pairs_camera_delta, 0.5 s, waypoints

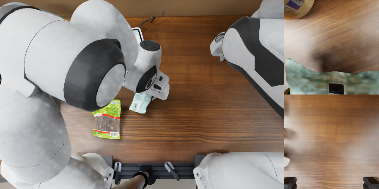R 295 -112 627, 0 32 95, 100 1 0, 78. L 9 0 905, -6 58 82, 91 37 -19, 66. Camera 902, -2 -32 -95

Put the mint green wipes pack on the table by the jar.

L: position x=+6 y=+3 z=+24 rotation rx=+0.1 ry=-1.4 rz=-0.1 grip=-5
